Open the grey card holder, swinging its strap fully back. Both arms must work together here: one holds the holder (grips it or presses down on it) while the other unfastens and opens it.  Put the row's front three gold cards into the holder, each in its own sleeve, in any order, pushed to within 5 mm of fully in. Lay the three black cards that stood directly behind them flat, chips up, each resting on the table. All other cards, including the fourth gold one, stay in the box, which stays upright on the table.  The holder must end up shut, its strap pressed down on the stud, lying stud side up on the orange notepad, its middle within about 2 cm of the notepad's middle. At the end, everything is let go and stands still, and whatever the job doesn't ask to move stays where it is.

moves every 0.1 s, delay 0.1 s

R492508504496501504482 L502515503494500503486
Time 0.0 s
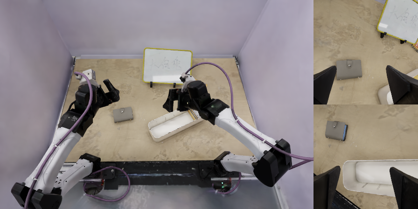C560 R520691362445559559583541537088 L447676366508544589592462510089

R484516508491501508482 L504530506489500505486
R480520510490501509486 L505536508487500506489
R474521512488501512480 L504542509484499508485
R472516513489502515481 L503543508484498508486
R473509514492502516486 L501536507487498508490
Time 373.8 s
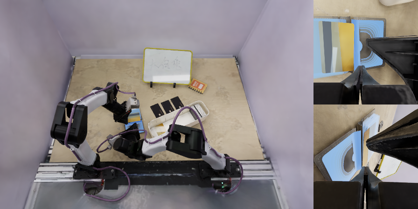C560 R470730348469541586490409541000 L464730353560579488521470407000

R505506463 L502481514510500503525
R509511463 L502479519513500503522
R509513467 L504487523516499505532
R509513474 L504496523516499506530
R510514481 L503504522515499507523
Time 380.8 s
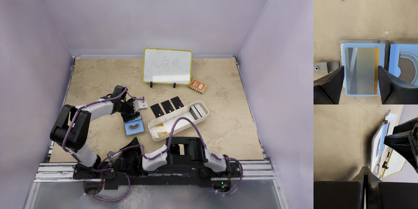C560 R472736333467542585491410542000 L470736369551583523525511404056

L503496500500502499493
L503496500500502499493
L503496500
L503496500
L503496500
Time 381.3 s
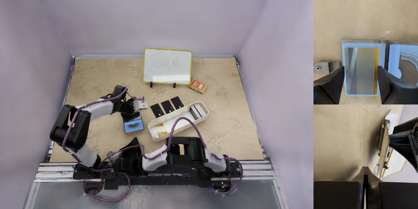C560 R472736333467542585491410542000 L470735368551583523525511404055

L503497501
L503497501
L503498501
L503498501
L503498501
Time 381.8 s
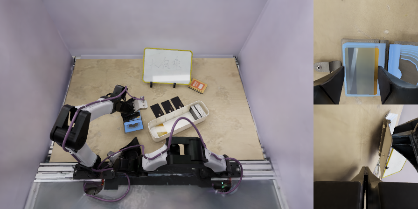C560 R472736333467542585491410542000 L470735368551583522524511404055

L502498501
L502498501
L501499501
hold
hold
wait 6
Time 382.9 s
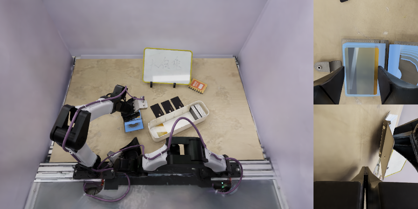C560 R472736333467542585491410542000 L470735369552582522524511403055

hold
hold
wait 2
R503500513500499500500
R505499526500498500500
R504498534
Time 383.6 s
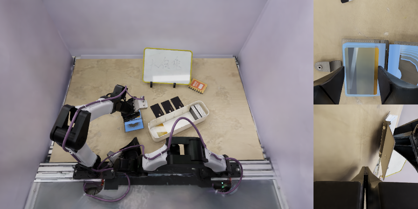C560 R472736333466542584491410541000 L470735369552582523524511404055

R506497537
R501494530
R498492520500496500500
R498492511500496500500 L499499501500500501514
R498493506500496500500 L499499502500500501507
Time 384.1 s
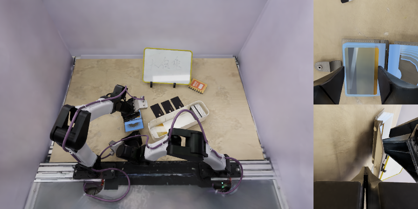C560 R473734345468542585491410542000 L470735369552582523524511404056

R500495504 L497493503500500501509
R501496503 L496487504
R502495504 L492481509
R502494506 L488477513
R502491508 L484480524496500502469
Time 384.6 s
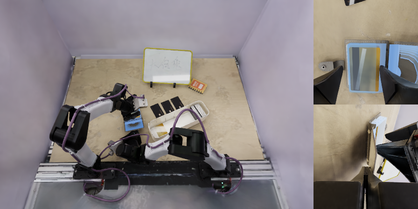C560 R471732346465542584490410541000 L470731371553582524524513404065

R502489510 L482485532493500503469
R502490509 L486494527491501503477
R501487511500500499500 L487511523486501504471
R500485513500501498500 L487521519483501505472
R500486512 L490519517485501504480
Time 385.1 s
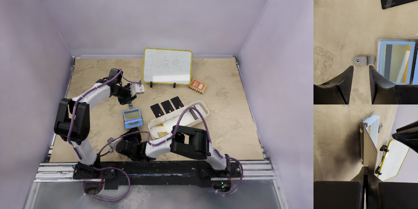C560 R472729348466542584491409541000 L466724386552582524525513404016

R499484516500502499500 L491522521486501504495
R500484519500502498500 L492524520485501504500
R500486517 L494523517486501504500
R500488522500502498500 L494521506488501503500
R500491526500502497500 L492517490490501503500
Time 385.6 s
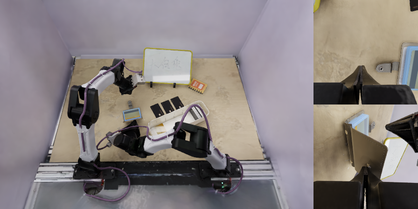C560 R471725354469542585491409541000 L465728400549585517525505403000

R500495530500502497500 L493511487492501502500
R501500534499502497500 L495509490493500502500
R504513532499502495500 L495508491494500502500
R504524529499501494500 L495508492494500501500
R505534521498501493500 L496508494495500501500
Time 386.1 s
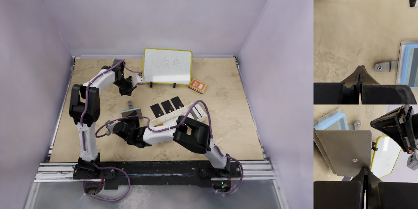C560 R471720366474540588495409541000 L464730398548587512524500403000

R505540516498501493500 L496507496496500501500
R503531509499500496500 L498505498
R502526506 L499502499
R502523504
R503524502 L501499501
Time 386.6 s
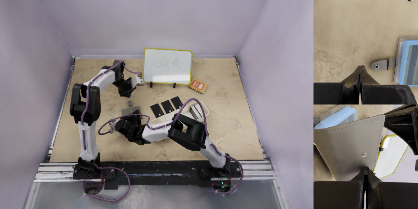C560 R473726370476542588492409541000 L463732397547588509524496403000

R505530501
R507534500498499496500
R507535500498499495500
R508535500498499495500
R508535500498499496500
